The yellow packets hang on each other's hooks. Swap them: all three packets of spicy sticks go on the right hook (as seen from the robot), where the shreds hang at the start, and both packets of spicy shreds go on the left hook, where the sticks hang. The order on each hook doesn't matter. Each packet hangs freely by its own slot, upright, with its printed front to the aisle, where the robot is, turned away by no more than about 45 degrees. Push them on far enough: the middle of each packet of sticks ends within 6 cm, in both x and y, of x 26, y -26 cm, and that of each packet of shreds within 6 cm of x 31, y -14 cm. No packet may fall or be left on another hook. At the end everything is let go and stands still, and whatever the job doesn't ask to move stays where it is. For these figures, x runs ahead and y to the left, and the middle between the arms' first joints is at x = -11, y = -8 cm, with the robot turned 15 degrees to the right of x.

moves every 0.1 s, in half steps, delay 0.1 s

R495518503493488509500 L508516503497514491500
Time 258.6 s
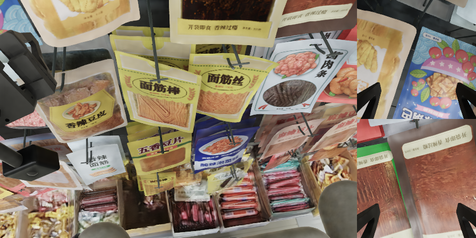C561 R576572329487538592403475496089e630618256 L454570309486536592409532473089e425619223

R493538509483478518500 L517534511494528485500
R492550511478472523500 L517544509491532480500
R495546507480474523500 L518538503491532478500
R493542503480474523494 L518534499494532477495e506528501
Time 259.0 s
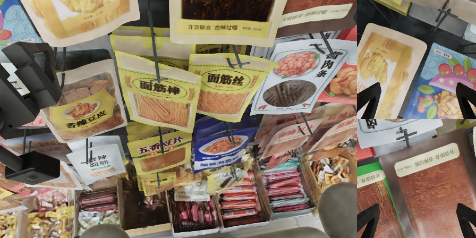C561 R573580330467546582409463483089e630621254 L459577310510540591410542492089e426623221

R492542501480474525494 L518536499494532477495e506528501
R490540498480474525494 L521528495496532475495
R490540496482474525500 L525532494494532477500
R491536494481476527500 L521538497490530474500
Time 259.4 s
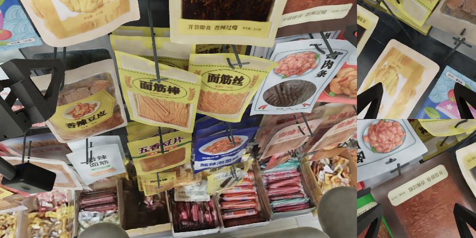C561 R571588329444549567420446473081e630625252 L462583310537539584418557509083e427628221

R491536494480476527500 L521534497492530474500
R489534494481476527500 L519532497490528472500
R489536494481476529500e496522499 L515532496490526472500
R489534492479478529494e496524499 L515532496490526472494
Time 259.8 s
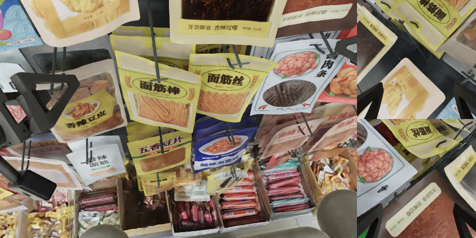C561 R568596328425545549437428470081e630628251 L467590309561535571434572521083e428630220

R487530490481478527494 L514532498490526472494
R484526487484476526494 L514532498488524472495
R485532490480478527500 L512532498486522472500
R483532489478478527500 L514532498486522472500
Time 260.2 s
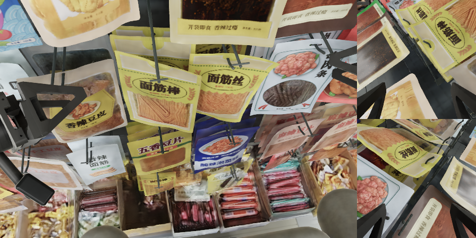C561 R566601326413537533454416471073e629631251 L470594308577526558453584526077e428632220

R481532489476478527500 L514532498486522473500
R481530489476480525500 L517532497486522473500
R481528489476480525500 L517532497484522473500
R480530489474478524494e500510512 L519536497482522473494
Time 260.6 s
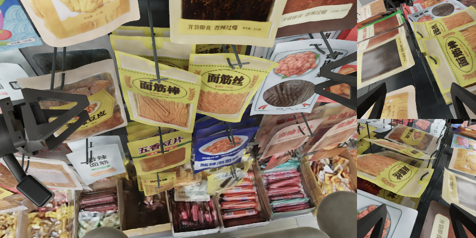C561 R562607324404524514474406481073e630632252 L473599308589512543476594523076e428634221

R480532489474478524494e500510514 L521534497482522473494
R478526486476480521494 L521534495482522475495
R478526486475482520500 L523532496482522475500
R474532486471480518500 L523532496480520475500
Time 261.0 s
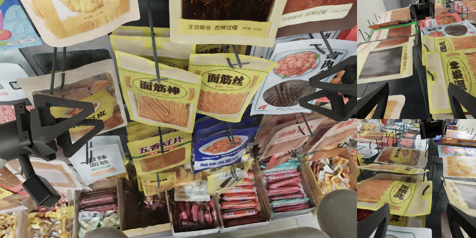C561 R558613322400509497492400497065e630632255 L475606308595496530500599513070e427634222

R474532486469480517500 L525530494477520476500
R472532485470480513500 L526530490477520476500
R470532483468482511500 L524530490478520474500
R471534481466482509494 L524530490475520476494e488482514
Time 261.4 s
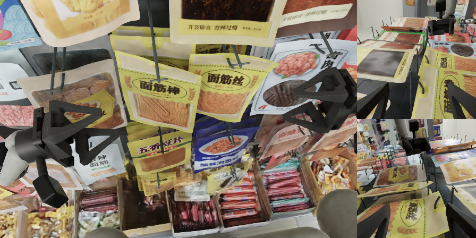C561 R553620319402495483502402519064e631629259 L479611307596480519521598496069e425633224

R471534481464482509494 L526530492475518478494e485478516
R473534481465482503494 L528532490473518480495
R473532478468482499500 L528532488471520481500
R477532476466484495500e504470529 L526528490470518483500
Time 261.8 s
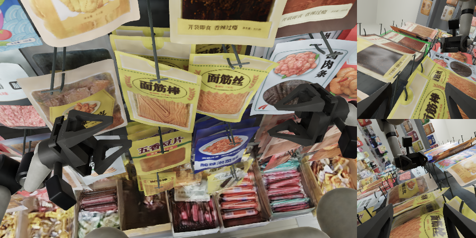C561 R547627316404485474502410544057e632624264 L483618307593466514536590475063e423630227

R479534476465484490500e502468527 L526526490470518485500
R487536480464488486500 L524524490468516485495
R486548475456488483500 L522524489468516487495
R501542480457498487494e490370577 L520524491465514490500
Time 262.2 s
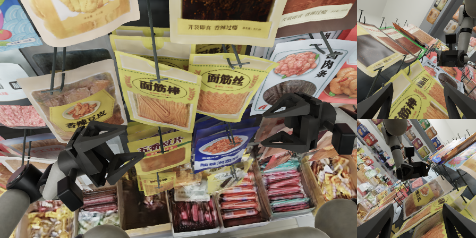C561 R544632312406485468491423563056e633620266 L487624305590458513542577452059e421625231

R513522496463510490494e483322609 L515524492465512492500
R516526499460516494494e482282641 L513524494462510494500
R520524499464522498500e479244681 L511532492460508496500
R523504510469522503500e482208730 L507530495460504496495
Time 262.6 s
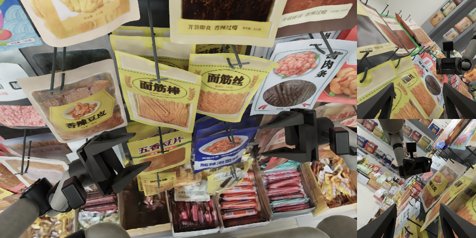C561 R545637311403486479490443582049e631631249 L490629304588457517543559432057e418618236

R522502512471518506500e492170780 L500532498458500495495
R520500511472516508500e508140823 L492530501458498495495
R519498511474518510500e521116854 L486526502460494496500
R518496513476518512494e537096880 L476518500462488494500
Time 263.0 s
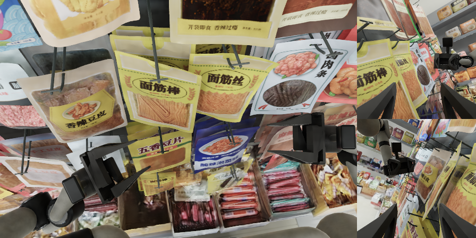C561 R549638314402480495503462592048e623643232 L488636305586460531546536419052e417607242

R518494513480516513494e557074908 L472510500469488493500
R511496508487510508500e578058927 L482502499482492497500
R507498505491510507500e596044940 L484500501486492496500
R507498507491510507500e608038946 L484498499488492496500
